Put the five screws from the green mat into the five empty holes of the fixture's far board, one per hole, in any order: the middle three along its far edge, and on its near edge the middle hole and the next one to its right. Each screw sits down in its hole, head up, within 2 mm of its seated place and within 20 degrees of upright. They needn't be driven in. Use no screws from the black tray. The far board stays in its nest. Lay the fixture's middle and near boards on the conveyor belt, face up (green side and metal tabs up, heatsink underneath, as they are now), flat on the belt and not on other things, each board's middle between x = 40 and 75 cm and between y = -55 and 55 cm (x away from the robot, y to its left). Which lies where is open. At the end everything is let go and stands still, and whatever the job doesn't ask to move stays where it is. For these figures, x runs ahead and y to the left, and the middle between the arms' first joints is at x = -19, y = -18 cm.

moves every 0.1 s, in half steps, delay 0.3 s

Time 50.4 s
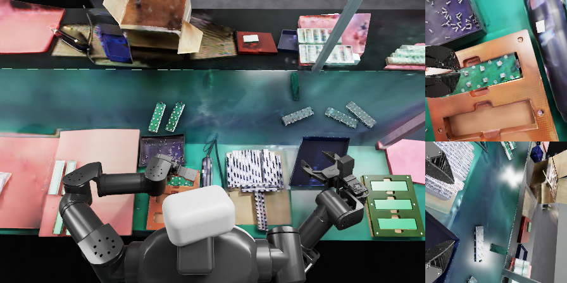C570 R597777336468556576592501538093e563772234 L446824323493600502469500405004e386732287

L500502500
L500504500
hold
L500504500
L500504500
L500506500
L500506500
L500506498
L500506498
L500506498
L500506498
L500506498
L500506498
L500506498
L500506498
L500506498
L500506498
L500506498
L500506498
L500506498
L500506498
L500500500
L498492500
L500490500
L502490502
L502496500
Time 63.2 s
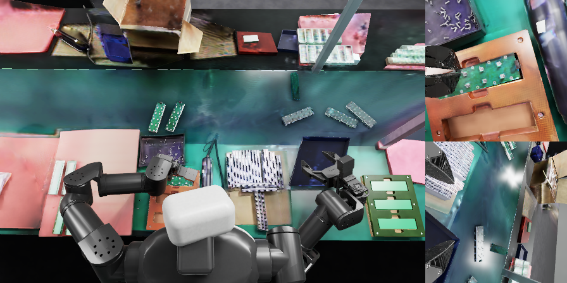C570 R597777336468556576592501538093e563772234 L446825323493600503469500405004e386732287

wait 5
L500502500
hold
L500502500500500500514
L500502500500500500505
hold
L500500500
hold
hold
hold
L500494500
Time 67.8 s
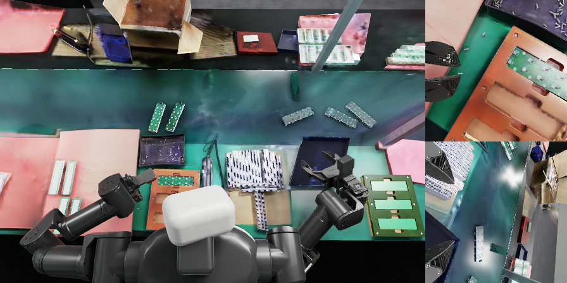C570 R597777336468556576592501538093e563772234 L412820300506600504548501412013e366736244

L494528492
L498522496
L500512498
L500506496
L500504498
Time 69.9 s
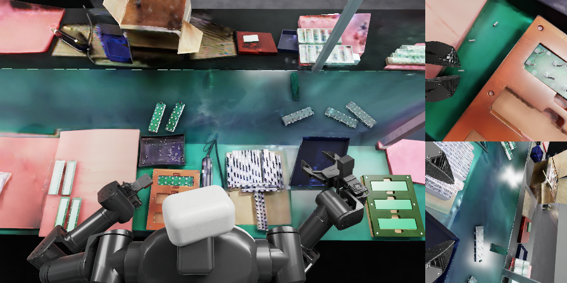C570 R597777336468556576592501538093e563772234 L409834296507600505555500417013e370743233

L500502500500500500495
L500502496498500500495
L500502496498500500495
L500502496498500500495
L500502496
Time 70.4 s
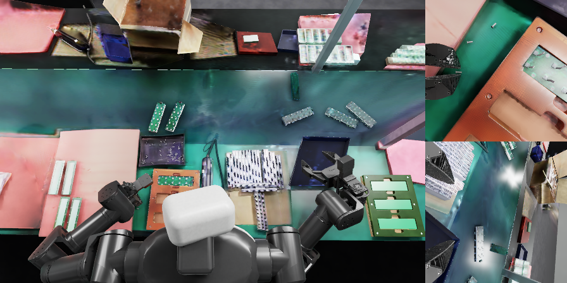C570 R597777336468556576592501538093e563772234 L409834297507600506555501417007e370744233

L500502496
L500502496
L500502496498500500507
L500502496
L500502496
L500502496
L500502496
L500502496
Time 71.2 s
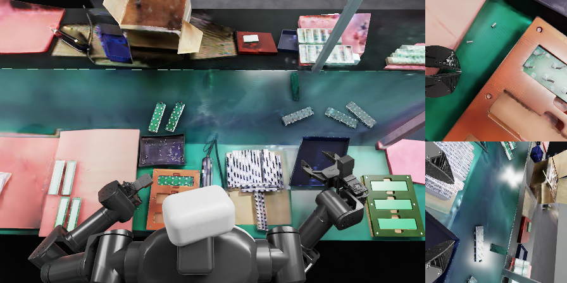C570 R597777336468556576592501538093e563772234 L409834297507600505555501417004e370744233

L500502496
L500502496
L500502496
L500502496
L500502496
L500502496
L500502496
L500496496
L500492496
L500480498
L500468502
L502454508502504500500
L505446510502506498500
L521446525506518496500
L536452534506530496500
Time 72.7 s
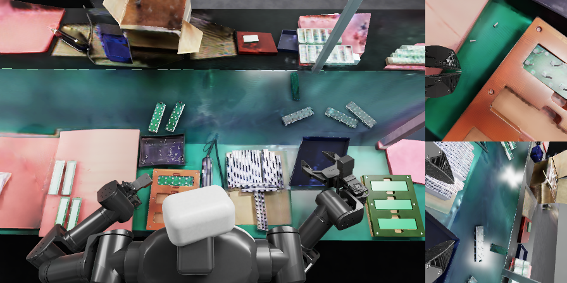C570 R597777336468556576592501538093e563772234 L410830296507600503555499417004e369742234

L554468541504542494500
L561480549504550494500
L552498545504544496500
L544508538504536496500
L531516526502524496500
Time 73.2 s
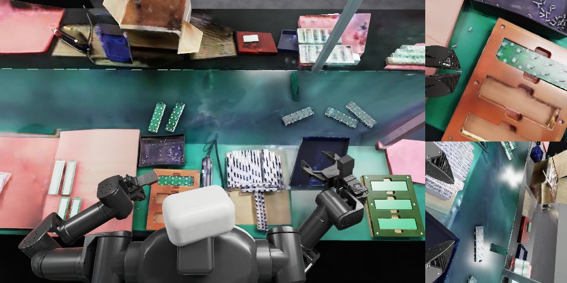C570 R597777336468556576592501538093e563772234 L420820302514599503532498405004e365736242

L521518519502516498500
L509516511500508500500
L504514506
L500510506e504510492
L500508506e504510492
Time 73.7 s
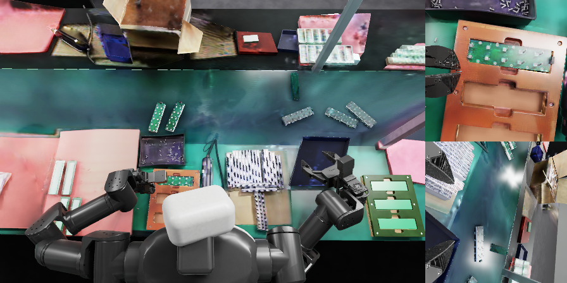C570 R597777336468556576592501538093e563772234 L428824308517599501508499400004e367736250

L502504502
L500502504
L500502504502500500514
L500502502502500500511
L498502502502500500507
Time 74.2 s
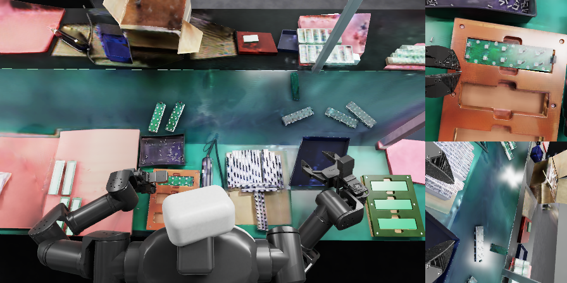C570 R597777336468556576592501538093e563772234 L429826309517599500507499400004e368738250

hold
L496502500
L496502498
L496502498
L496500498
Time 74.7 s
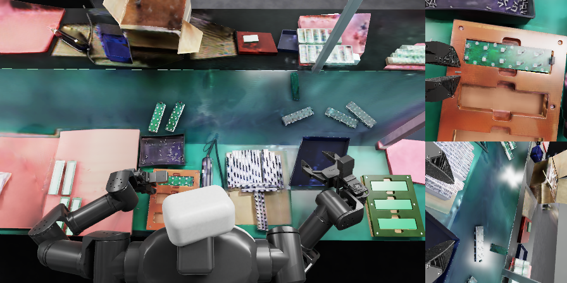C570 R597777336468556576592501538093e563772234 L429826309518598502507500400013e368738249

L496496498
L496494498498498494500
L498490500501500488500
L492488508503500480500
L490488507504498472500
L479492509504496466500
L480496507504498464500
L474502507504498464500
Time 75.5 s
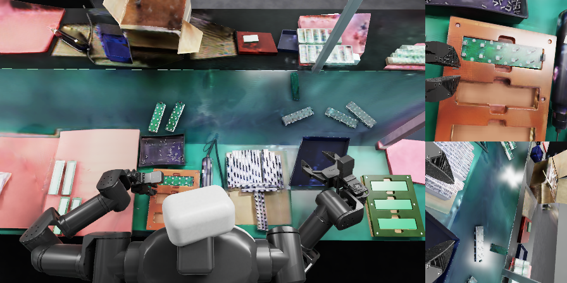C570 R597777336468556576592501538093e563772234 L430824308531595501506499400013e365734245

L480502505504498462500
L478504503502498462500
L482502503502498458500
L486504503502496456500
L486504503503496454500e553596485
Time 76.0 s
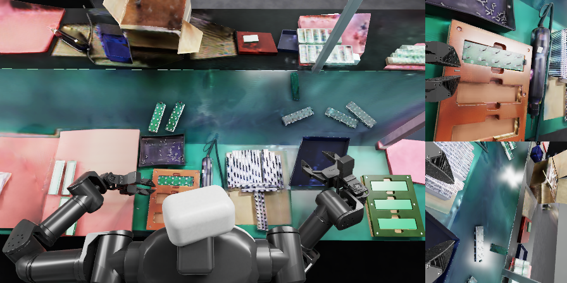C570 R597777336468556576592501538093e563772234 L429823309563577504506500400013e361727238

L489502509505496454500e566602500
L491500516504494456500
L491500516504496464500
L495502514504498470500
L499500512503498478500
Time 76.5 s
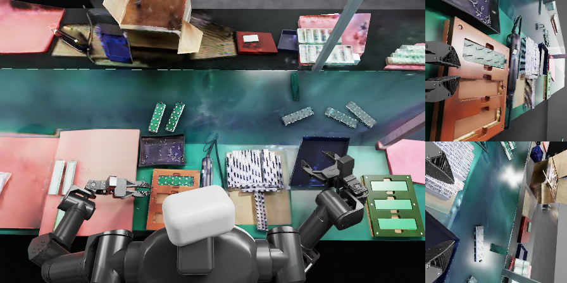C570 R597777336468556576592501538093e563772234 L426822307590544505506499400013e372745236

L501500512503496486500
L499498510502498494500
L499496510
L500494508
L500496506
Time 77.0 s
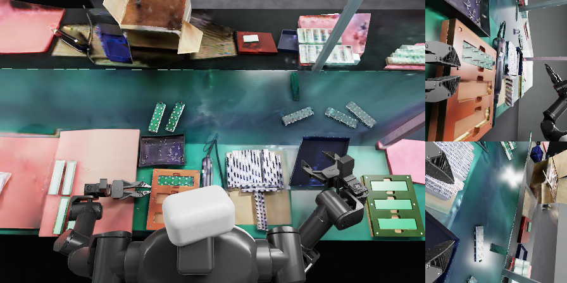C570 R597777336468556576592501538093e563772234 L425823308597524506507499400013e384758244

L500496506
L500496504
hold
hold
hold
hold
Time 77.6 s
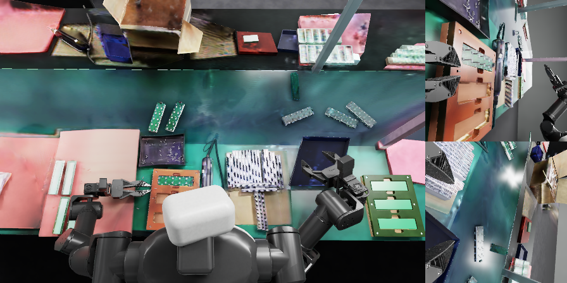C570 R597777336468556576592501538093e563772234 L425822309597524507507500400013e385758245

L504502500500502500500
L506504500500504500500
L512506501500508500500
L514510501500512500500
L514510503500510500500
L514508505
L510508501
L508508498e501496516
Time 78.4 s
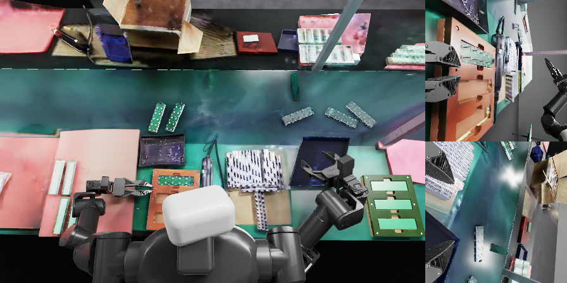C570 R597777336468556576592501538093e563772234 L427823309597524500500500400013e388759249

L508506498e497494516
L502510492
L500506496498502502487
L500502500500502500487
L500502498500502500493
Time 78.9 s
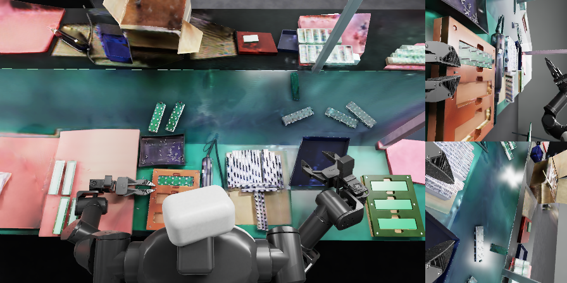C570 R597777336468556576592501538093e563772234 L430825309597524500500500400013e389759252

hold
hold
hold
hold
hold
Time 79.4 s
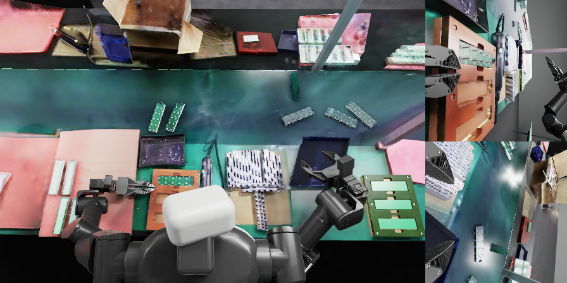C570 R597777336468556576592501538093e563772234 L429825309597524499499500400004e389759253

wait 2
L500498498
L500494498
L502486498500500502497
L502478502502500506497
L504470500503504512497
L510464501505506518497
L518462503507508526497
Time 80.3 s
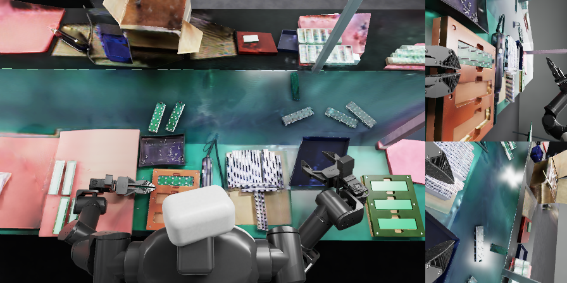C570 R597777336468556576592501538093e563772234 L430823310597526500500500400004e385757250

L522464503506510532497
L528466506508512536497
L534472508508512540497
L539476510508512542497
L541474514510512543497
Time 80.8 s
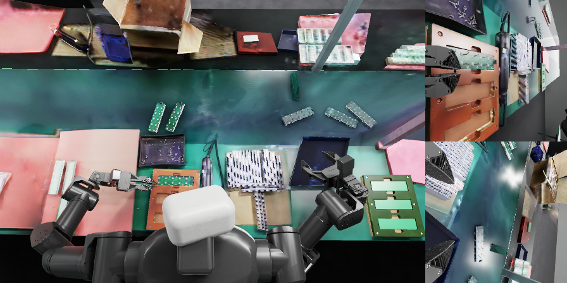C570 R597777336468556576592501538093e563772234 L433817312587548497496502400004e369742244

L543474516512512541497
L545478519510512541497
L545482519510512541497
L553482519510512539497
L553486517508512538497
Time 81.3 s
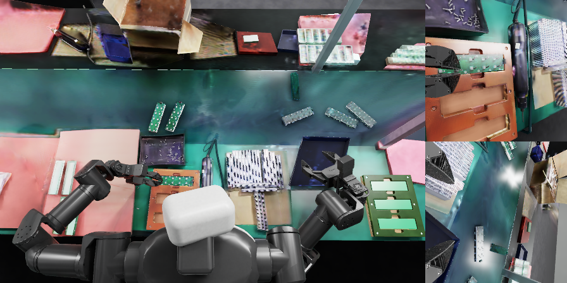C570 R597777336468556576592501538093e563772234 L439815315559581495486504401004e364731248

L557490515510514539497
L553496513508514538497
L550502509506512538497
L539510510506510534497
L532516506504510528497
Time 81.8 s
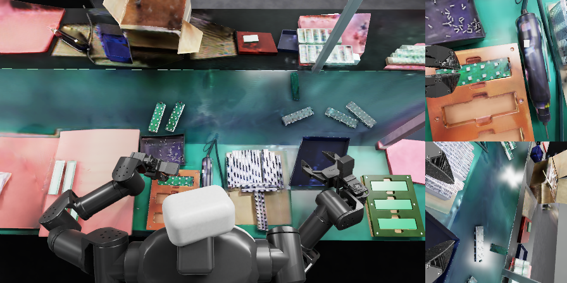C570 R597777336468556576592501538093e563772234 L447814320521598498476503403004e375741263

L520520505503506520497
L514522503501504512497
L506518500e513486525
L502516500e503482520
L500506504
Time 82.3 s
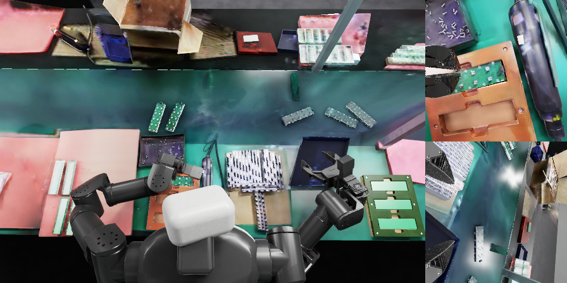C570 R597777336468556576592501538093e563772234 L453818323495600502470500405004e390745279

L498506500
hold
hold
hold
hold
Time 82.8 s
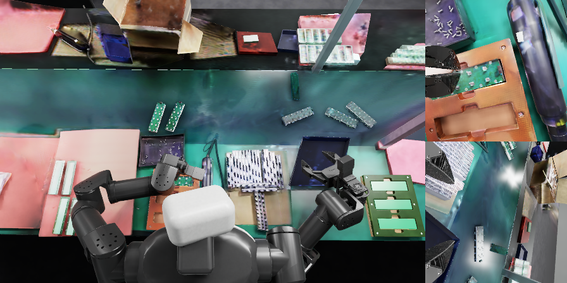C570 R597777336468556576592501538093e563772234 L454821323493600502469500405004e391744282

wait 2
L502504500
L502510500
L502512500
L504510500
L502506500e503490512
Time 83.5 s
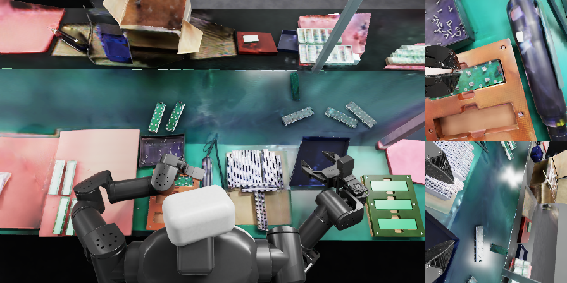C570 R597777336468556576592501538093e563772234 L454822323494600502469500405004e391744282

L502504500e501486514
hold
hold
hold
hold
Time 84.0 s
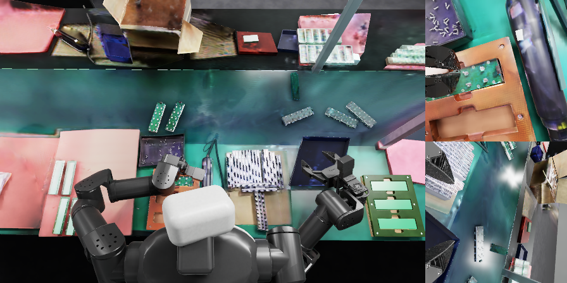C570 R597777336468556576592501538093e563772234 L454824323494600502469500405004e392743283

L502500500
L500502498
L500502500
L500504498
L500504498
L500504498e502492508
L500506498e502492508
hold
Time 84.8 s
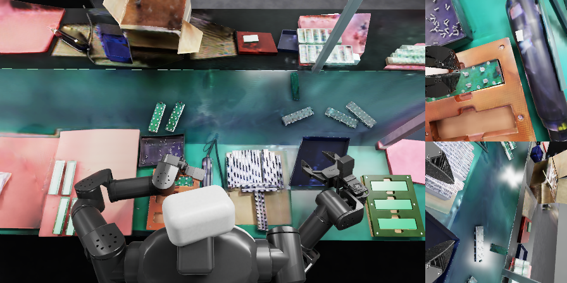C570 R597777336468556576592501538093e563772234 L454824323494600502469500405004e392743283

hold
L500504500
L500504500
hold
hold
hold
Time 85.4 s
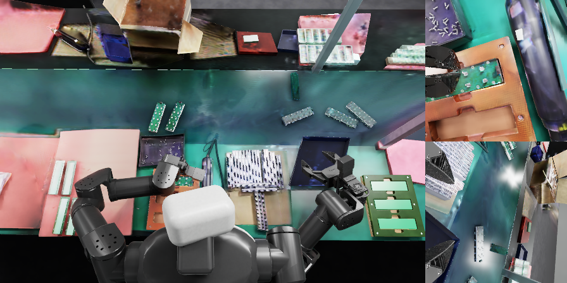C570 R597777336468556576592501538093e563772234 L454825323494600502469500405004e392742284

hold
hold
L500502500
hold
hold
L500502500
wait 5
L500502500
L500502500
L500502500
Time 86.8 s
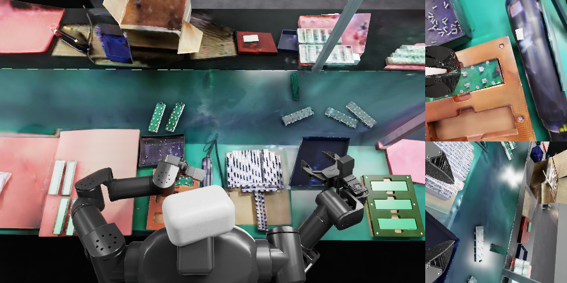C570 R597777336468556576592501538093e563772234 L454825323494600502469500405004e392742284

L500502500500500500514
L500502500500500500505
hold
hold
hold
hold
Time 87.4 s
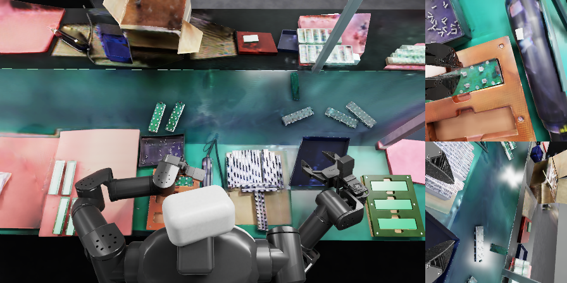C570 R597777336468556576592501538093e563772234 L454826323494600502469500405008e392742284

hold
L500496498
L500490498
L500472500
L500456506
L499454510
L500462508
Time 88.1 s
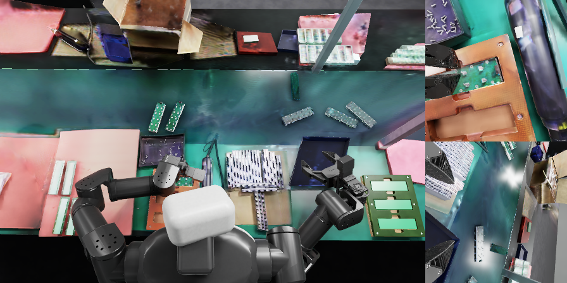C570 R597777336468556576592501538093e563772234 L454825322493600501469499405006e392742284

L500478506e495478514
L498490506e497484510
L498492506
L498494506
L500494506
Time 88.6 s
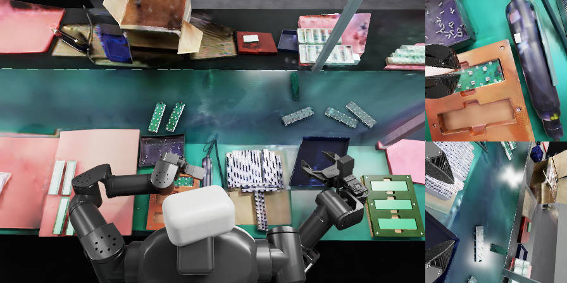C570 R597777336468556576592501538093e563772234 L454818322494600501469499405006e391738286

L500494506
L500496504
hold
hold
hold
L490498499500490498507
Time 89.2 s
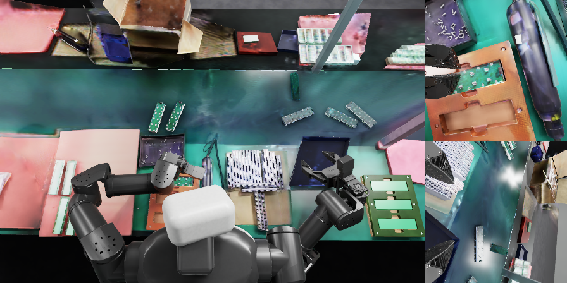C570 R597777336468556576592501538093e563772234 L454817323494600502469500405006e390737286

L482496499500480494507
L466496496499460488506
L452496493497444484500
L442496495499434480500
L438498495501430478500
L440500493503434478500
L444502493505438480500
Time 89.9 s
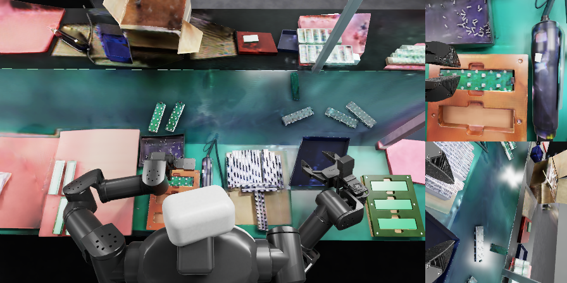C570 R597777336468556576592501538093e563772234 L446815323502600501502501400013e386741279

L443510489507434482500
L441520483507428480500e567596370
L435526480509424480500
L431524484511424483500
L439524485511430483500
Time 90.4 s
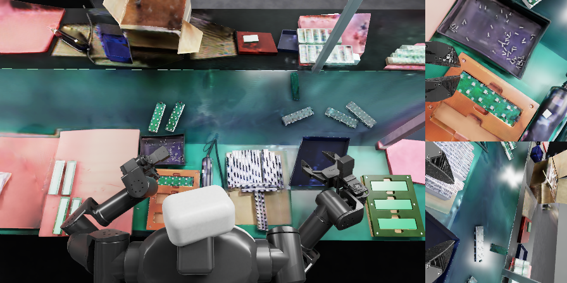C570 R597777336468556576592501538093e563772234 L431814324515598515557504418013e387756254

L443522489513436487500
L457526490511450491500
L468532490508460492500e614520458
L480538493506472494500e598512469
L491542489502482494500
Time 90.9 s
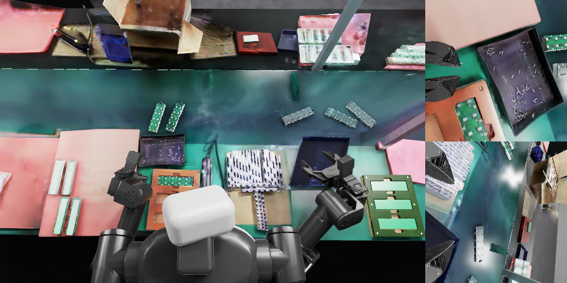C570 R597777336468556576592501538093e563772234 L415819322511593536594502466013e411771231

L494532492500492498500
L498526492
L500518494
L500510492e492500496
L502506494e488500497
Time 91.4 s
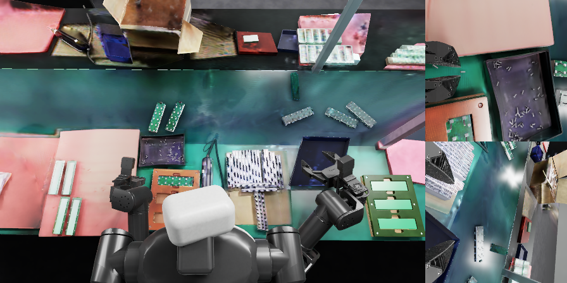C570 R597777336468556576592501538093e563772234 L410826322507590542598501483013e429774225

L500502496
hold
L502502496
L500502498
hold
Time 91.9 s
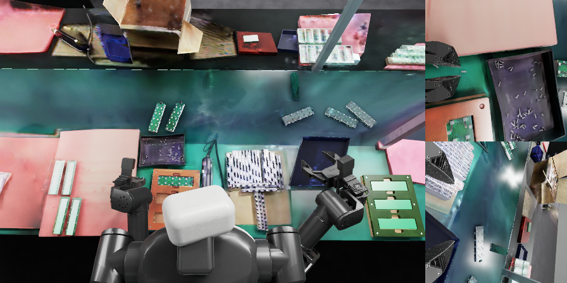C570 R597777336468556576592501538093e563772234 L410828322507590542599501483013e428774225

hold
L502506502
L502512504500498500500
L502522508
L503526512500496498500e502502508
L501522510e494500508
L498516508
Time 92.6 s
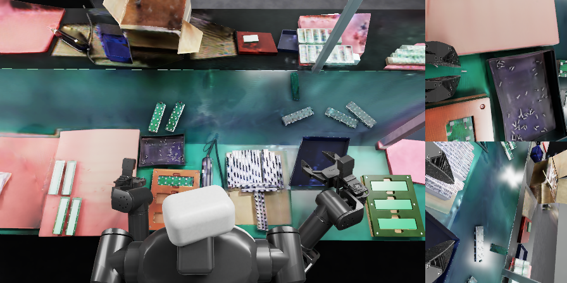C570 R597777336468556576592501538093e563772234 L411830322506591542599501483013e429774225

L498510508
L500506504
L500502504500500500495e486500503
L500502502500500500495e486500503
L500500500500500500495
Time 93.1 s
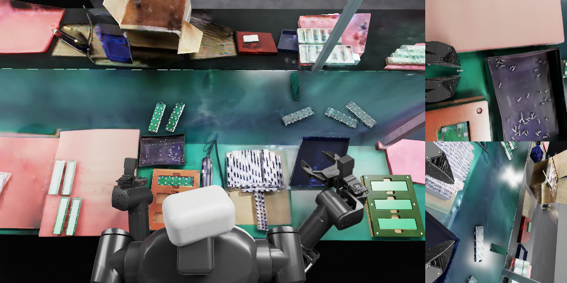C570 R597777336468556576592501538093e563772234 L411834324506591542599500485013e430774226

L502500500500500500495
L500500500500500500495
hold
hold
hold
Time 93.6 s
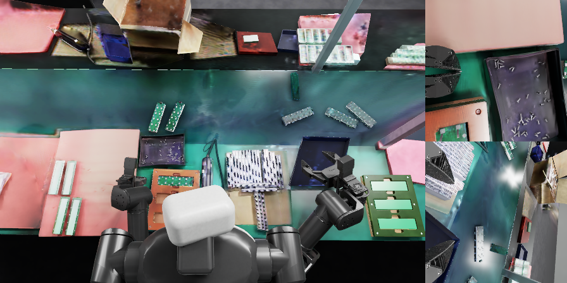C570 R597777336468556576592501538093e563772234 L411834324506590542599500485003e428774226

L500500500500500500507
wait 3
L500496498
L500492496
L498480494
L496472492
L498458494500504502500
L502450494500506500500e444494505
L508448496502522500500
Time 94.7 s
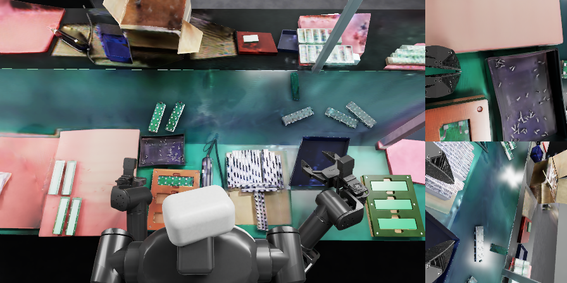C570 R597777336468556576592501538093e563772234 L411832323507591542599500485004e426773225

L514452495502536502500
L521468483502554504500
L531480478502568502500
L528492469500574502500e446472465
L524496471500576504500e445470477
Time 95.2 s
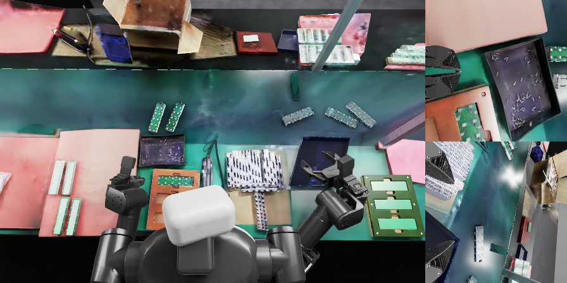C570 R597777336468556576592501538093e563772234 L414820320516590540594499465004e410770224

L522504471498570504500
L519506475498568502500
L517510477500562502500
L513512481500554504500
L511514483498542502500
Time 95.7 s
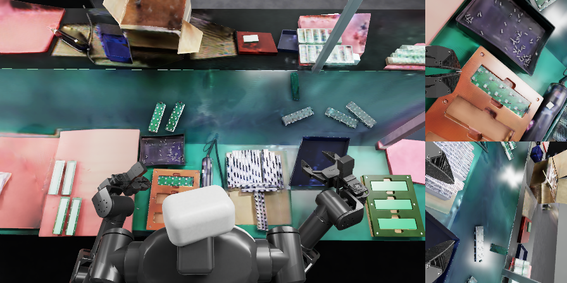C570 R597777336468556576592501538093e563772234 L425818314538590521550500413004e394763219

L509514490500532502500
L504518494500522502500e475486517
L504520498500514500500e481488515
L498518500500506500500
L498516500
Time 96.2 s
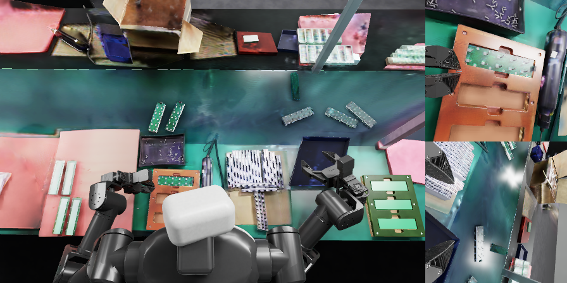C570 R597777336468556576592501538093e563772234 L429821309542591505511500401004e385757222

L498512502
L500510502
L502506502
L502504502
L500502502500500500514
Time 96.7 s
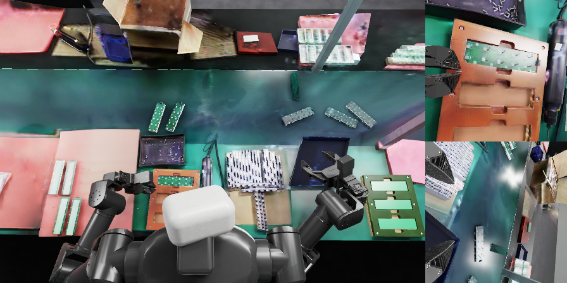C570 R597777336468556576592501538093e563772234 L429825309542591503507500400004e383756224

L500502502500500500511
L500502502500500500507
hold
hold
hold
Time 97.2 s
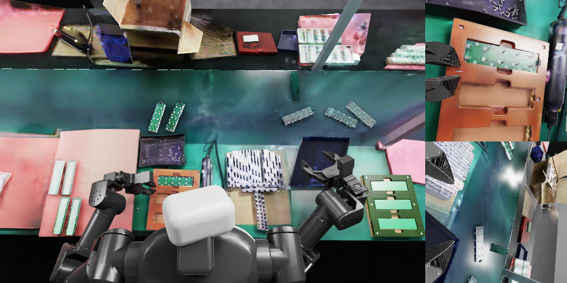C570 R597777336468556576592501538093e563772234 L429826309543590503507500400013e383756224

hold
L500498500
L500496500
L498492500500500494500
L498488500503500486500
L492490500503498474500
L490492499502498464500
L482498501502498456500
L480500503503498448500
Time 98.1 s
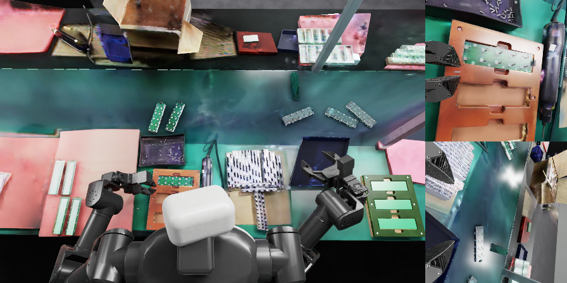C570 R597777336468556576592501538093e563772234 L430824309550586503506500400013e384756223

L478502503501496448500
L480500507503496452500
L486500507502496456500
L488502505502496458500
L492500506502498466500e511510563
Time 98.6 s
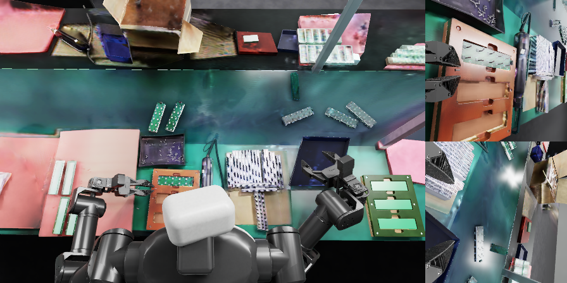C570 R597777336468556576592501538093e563772234 L428822308583556505505500400013e386758226

L494500508501498474500e505502560
L494502502501500484500
L496502504499498490500
L500498504
L500496506e493494510
